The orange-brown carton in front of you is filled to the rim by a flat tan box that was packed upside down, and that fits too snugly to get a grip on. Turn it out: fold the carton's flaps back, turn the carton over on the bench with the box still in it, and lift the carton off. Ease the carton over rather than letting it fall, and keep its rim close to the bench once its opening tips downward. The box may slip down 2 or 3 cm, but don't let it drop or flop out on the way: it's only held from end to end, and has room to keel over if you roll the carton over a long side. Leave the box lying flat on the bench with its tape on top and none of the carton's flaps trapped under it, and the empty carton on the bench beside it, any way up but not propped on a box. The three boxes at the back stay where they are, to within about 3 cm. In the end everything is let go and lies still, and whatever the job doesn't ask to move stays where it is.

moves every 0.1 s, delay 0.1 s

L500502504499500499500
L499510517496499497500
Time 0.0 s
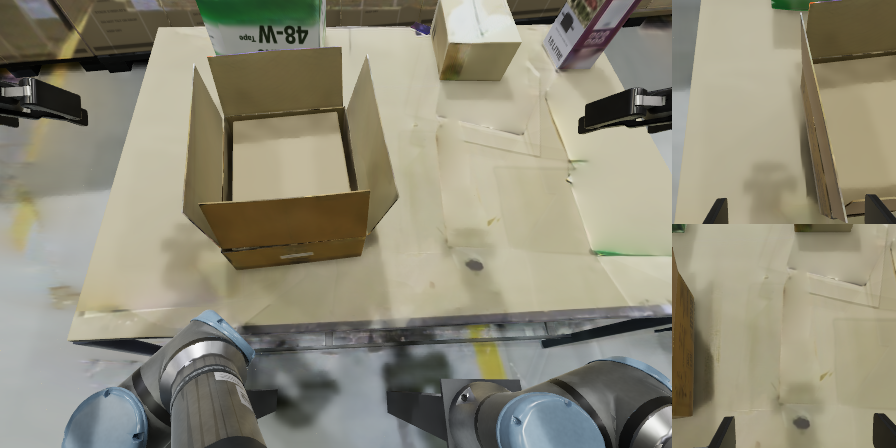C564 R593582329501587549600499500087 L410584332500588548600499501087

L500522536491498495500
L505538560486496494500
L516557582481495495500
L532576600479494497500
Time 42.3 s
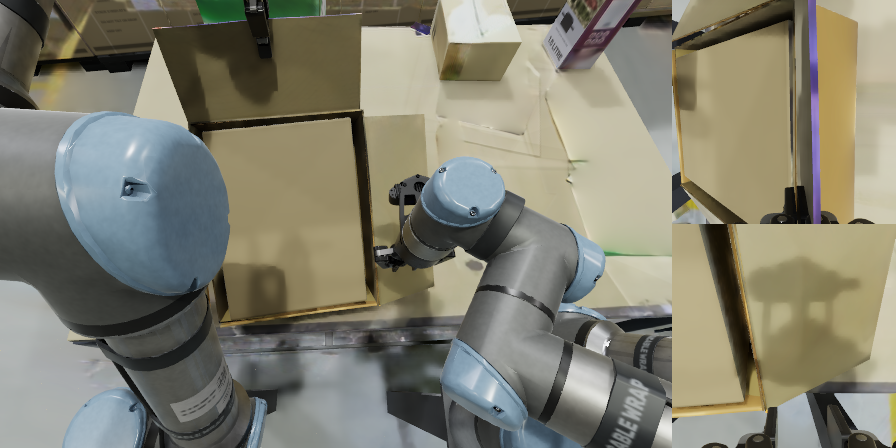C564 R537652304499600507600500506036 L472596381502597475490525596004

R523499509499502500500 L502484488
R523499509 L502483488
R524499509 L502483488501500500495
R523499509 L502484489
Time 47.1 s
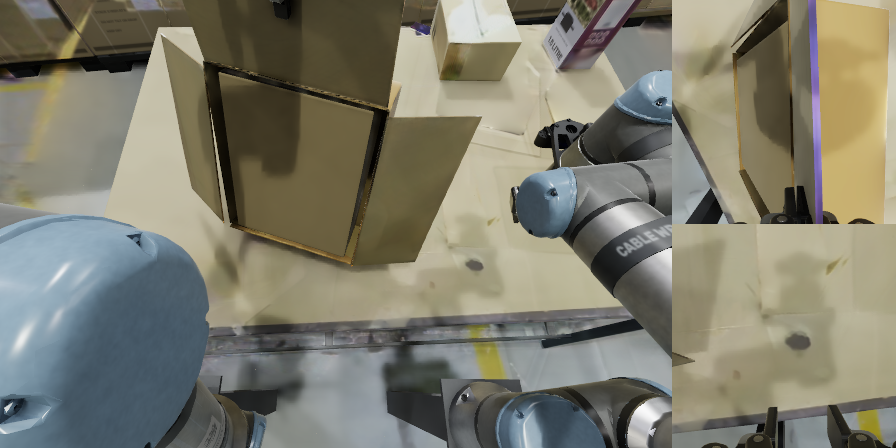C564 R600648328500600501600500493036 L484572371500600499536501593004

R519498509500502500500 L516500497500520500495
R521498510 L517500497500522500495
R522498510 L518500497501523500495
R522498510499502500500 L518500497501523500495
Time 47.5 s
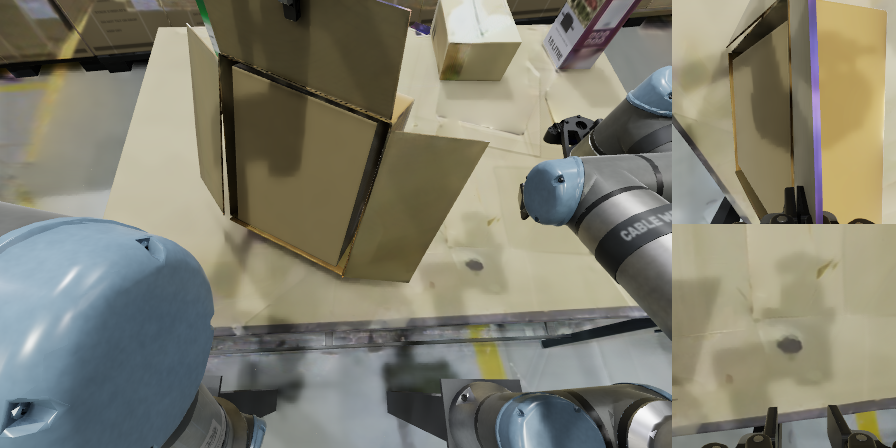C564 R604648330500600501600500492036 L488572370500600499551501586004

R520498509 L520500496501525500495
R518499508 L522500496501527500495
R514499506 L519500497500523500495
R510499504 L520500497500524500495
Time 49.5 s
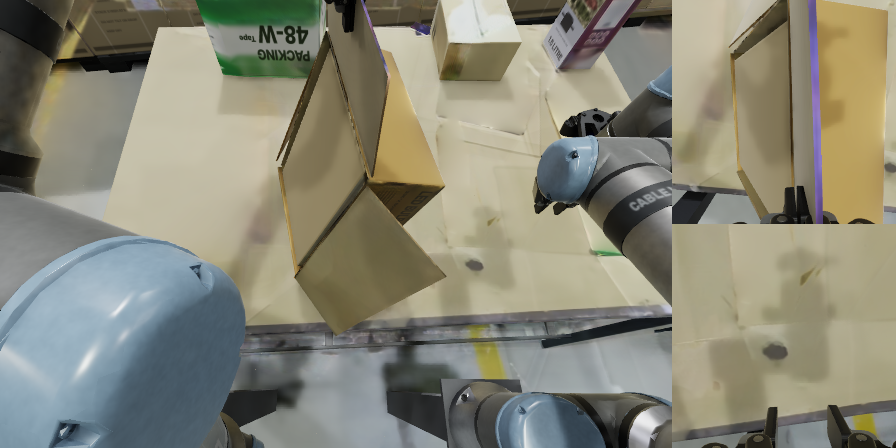C564 R611647332500600500600500490036 L508573365500600500599500516004

L509500499500510500495
L508500499500510500495
L508500499500509500495
L507500500500508500495
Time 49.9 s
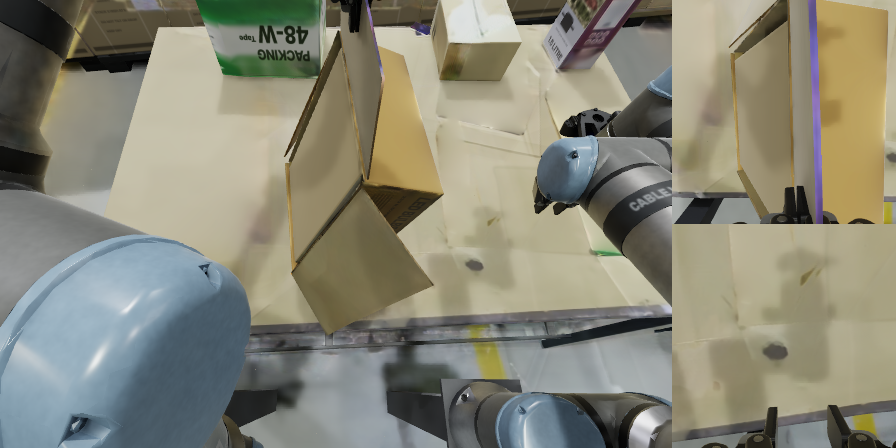C564 R611647332500600500600500490036 L510572364499600500600501508004

L506500500500507500495
L505500500500506499495
L505500500500506499495
L505500500500506499495
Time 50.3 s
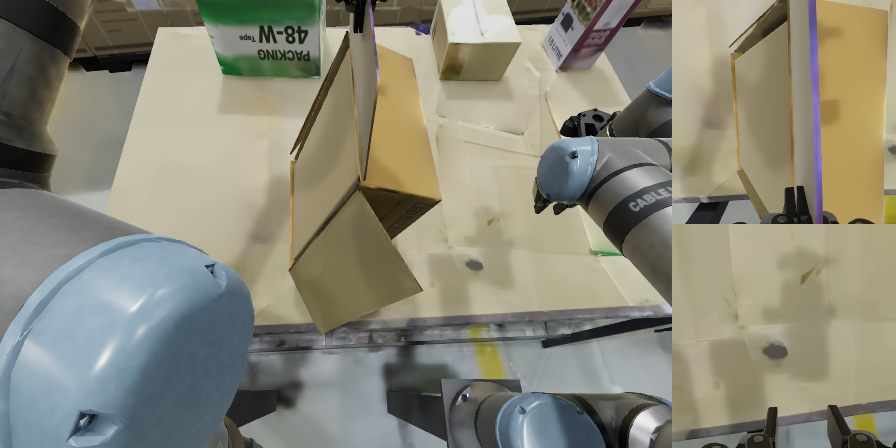C564 R611647332500600500600500490036 L511572364499600500600501502004

L505500500500506500495
L505500500500505500495
L505500500501505500495
L505500500500505500495
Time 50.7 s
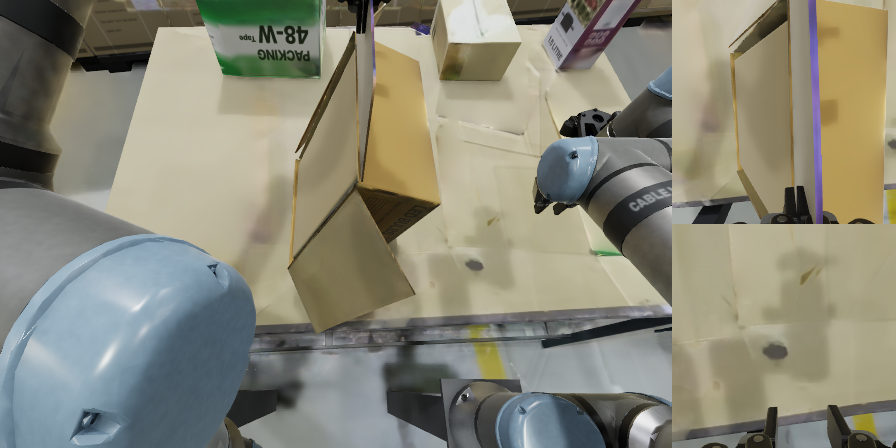C564 R611647332500600500600500490036 L512572364500600499600500497004

L505500500501505500495
L505500500500505500495
L504500501500505500495
L503500501500504500495
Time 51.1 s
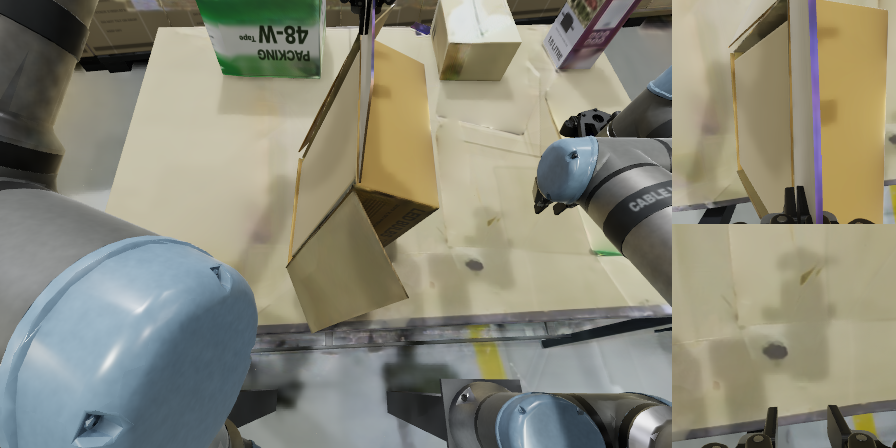C564 R611647332500600500600500490036 L513573363500600500600500492004

L502500501
hold
hold
hold
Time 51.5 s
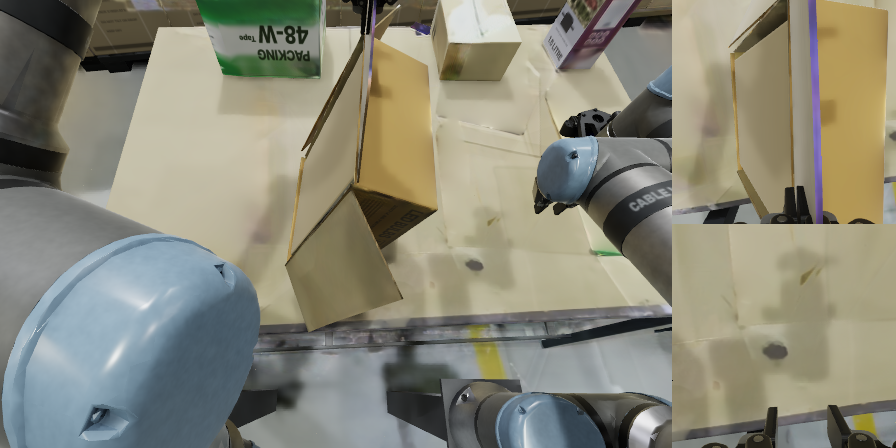C564 R611647332500600500600500490036 L513573363500600499600500490004

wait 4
R498500501 L499502500501500503495
R496500501 L497504500501500506495
R492500502 L492507501501500510495
R488500503 L487510501502500514495
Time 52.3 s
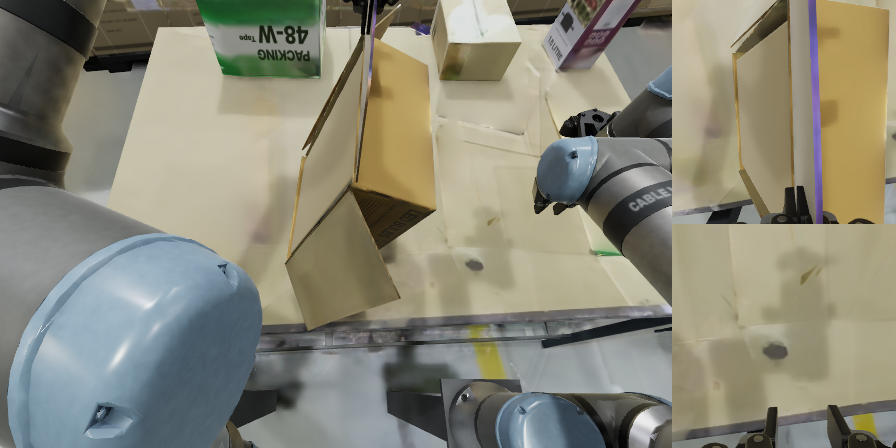C564 R611647332500600500600500490036 L513573364498600500599502490004

R487500503 L485510501501500515495
R485500503 L481509501501500514495
R484500503 L479507501501500512495
R483500503 L477505502501500510495
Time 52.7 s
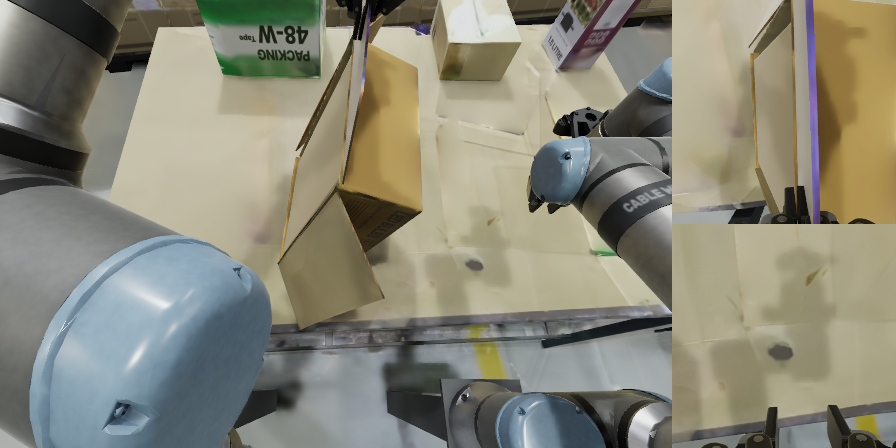C564 R608647333500600500600500490036 L510575364487599501599514490004

R483500504 L475506502501500509495
R484500503 L477506501500500508495
R484500503 L477506501500500507495
R484500503 L477506501500500507495
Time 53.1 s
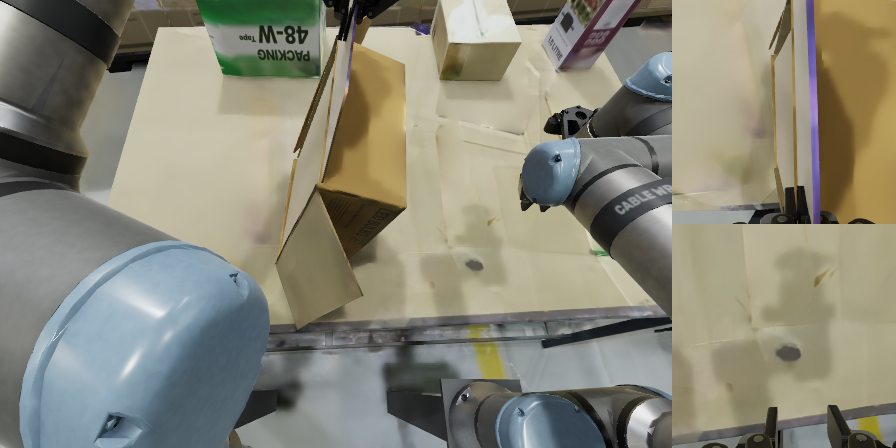C564 R604647334500600500600500490036 L505576365479598503597521490004

R484499503 L476507501500500507495
R483499504 L475507501500500507495
R483499504 L475507501500500507495
R483500504 L475507501500499507495
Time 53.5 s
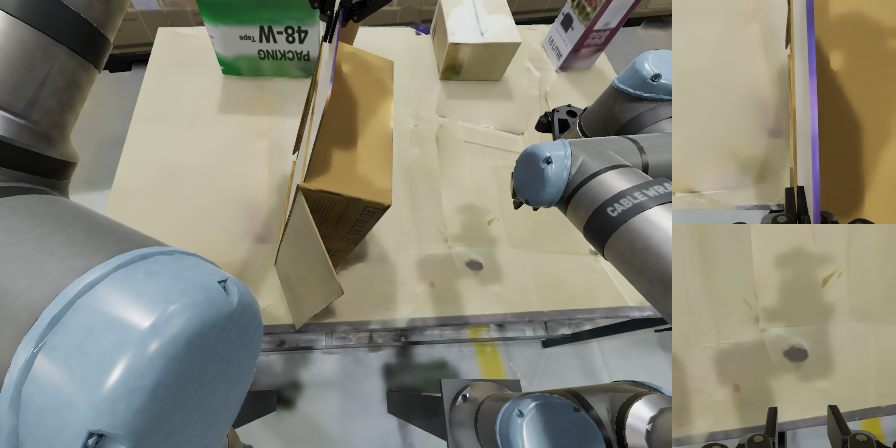C564 R600647335500600500600500490036 L499577365474596503596527490004

R483500504 L475508501500499507495
R483500504 L475508502500500507495
R482500504 L474508502500500507495
R482499504 L475508502500500507495
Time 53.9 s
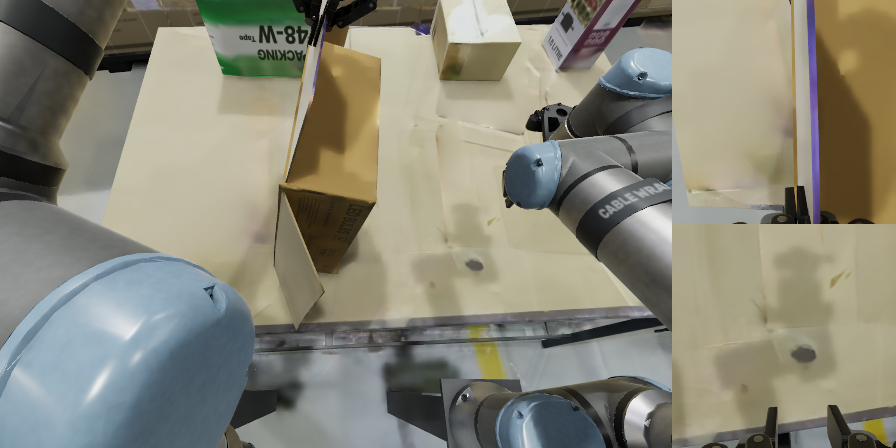C564 R596647336500600499600500490036 L493579366468595503594533491004

R482499504 L474508502500500506495
R482499505 L475508501500500506495
R482499505 L474508501501500506495
R482499505 L474508501501500506495
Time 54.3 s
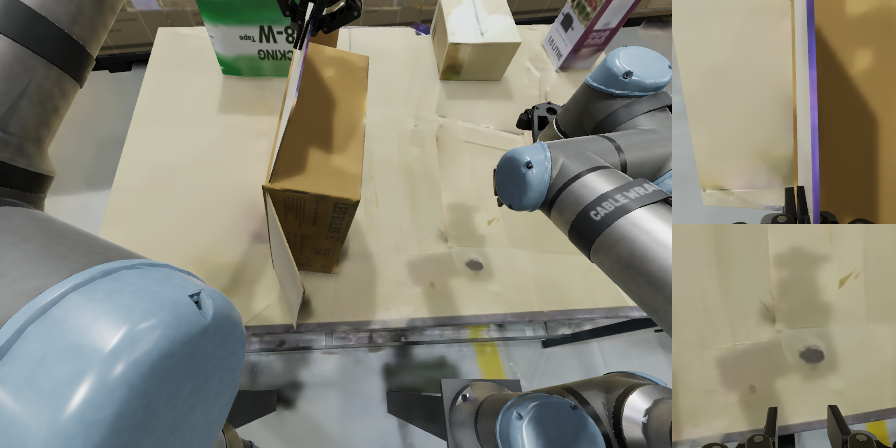C564 R592647337500600499600500490036 L488581366463593503592537490004

R483499505 L474508501501500506495
R483499505 L475509502501500505495
R483500505 L475509502500500505495
R482500505 L475510502500500505495
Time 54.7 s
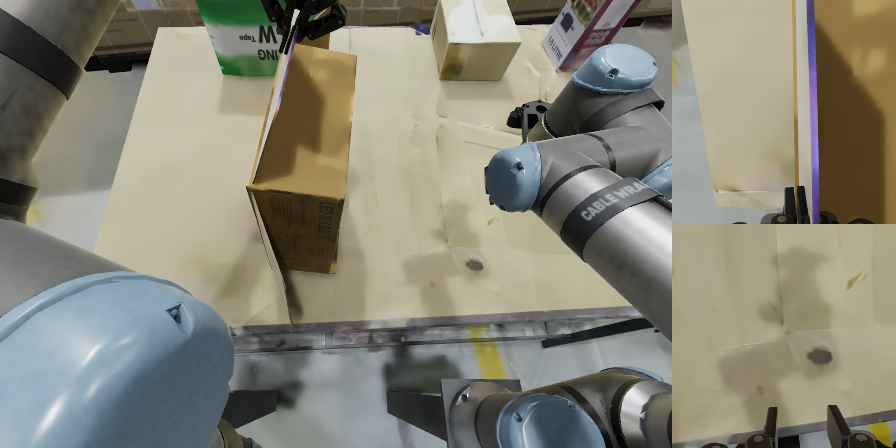C564 R588647338500600499600500490036 L483583367459591504591541491005

R482500505 L475510502500500505495
R482499505 L476510501500500505495
R482499505 L476510501500500505495
R482499505 L475510501500500505495
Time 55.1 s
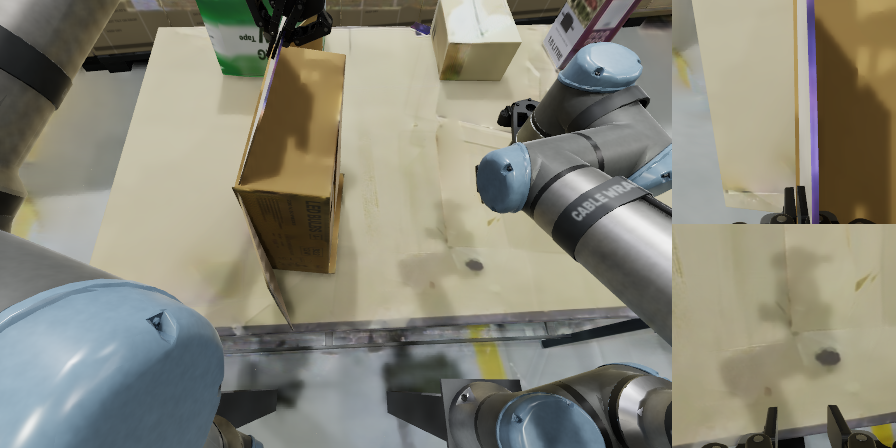C564 R584648339500600499600500490036 L477585367456590504589544491005

R482499505 L475510501500500504495
R481499505 L474510501500500504495
R482500504 L475509501500500504495
R482500504 L475507501500500502495
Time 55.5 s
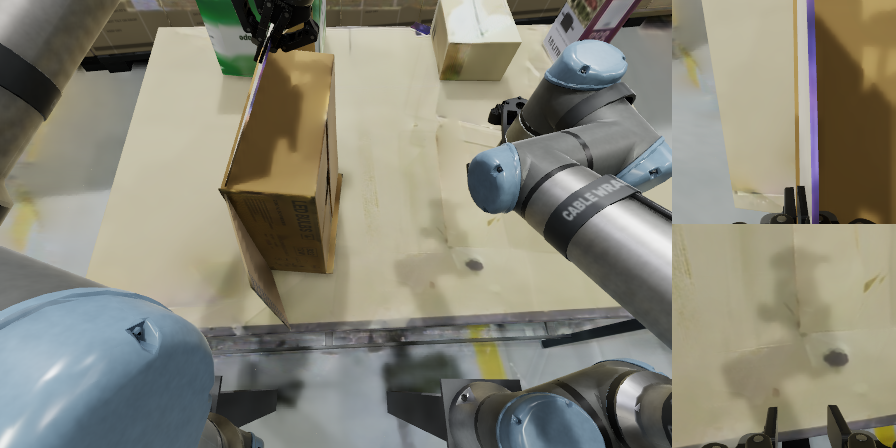C564 R580648340500600499600500490036 L471588368453588505588547491005

R482500504 L475506501
R482500505 L475505501
R482499505 L474505501
R482499505 L475504501500499499495
